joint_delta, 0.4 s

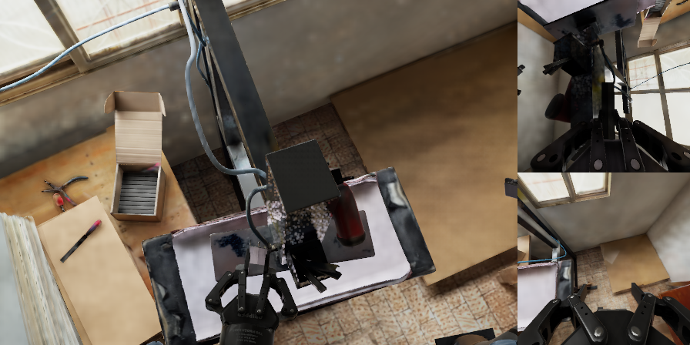R joints -73 -54 -112 -78 81 15, 376 -540 563, 47 -3 -88, -1 -100 2, 88. L joints -152 -74 -95 -35 132 163, 271 61 805, 91 -28 -31, 30 95 0, 26. Camera 145 83 1587, 32 -6 -95, -18 -98 0

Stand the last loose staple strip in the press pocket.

L425400549590533518474
